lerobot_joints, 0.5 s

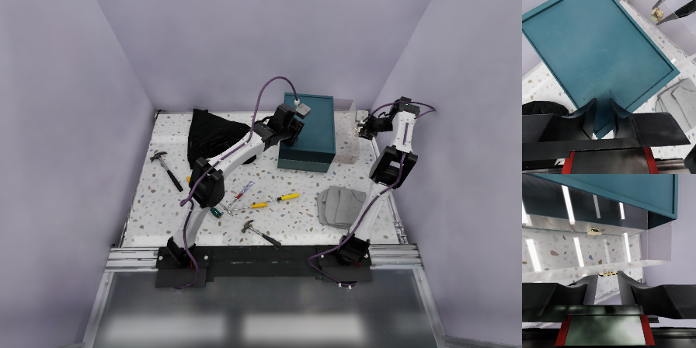R joints -25 141 139 -79 -50 -111, 516 -422 131, 41 66 -63, 90 -16 41, 40. L joints -44 131 124 -29 -1 0, 448 -126 179, 59 -55 -59, -68 -73 0, 25. Camera -173 12 964, 49 0 -87, -1 -100 0
{"right_j1.pos": -25.1, "right_j2.pos": 141.4, "right_j3.pos": 139.2, "right_j4.pos": -78.7, "right_j5.pos": -50.1, "right_j6.pos": -111.0, "right_grip.pos": 46, "left_j1.pos": -44.5, "left_j2.pos": 130.8, "left_j3.pos": 124.2, "left_j4.pos": -29.0, "left_j5.pos": -1.1, "left_j6.pos": -0.3, "left_grip.pos": 29}

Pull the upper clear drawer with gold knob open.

{"right_j1.pos": -26.2, "right_j2.pos": 140.3, "right_j3.pos": 138.3, "right_j4.pos": -77.4, "right_j5.pos": -47.7, "right_j6.pos": -111.2, "right_grip.pos": 0, "left_j1.pos": -44.4, "left_j2.pos": 131.4, "left_j3.pos": 124.7, "left_j4.pos": -30.2, "left_j5.pos": -0.7, "left_j6.pos": 0.0, "left_grip.pos": 29}
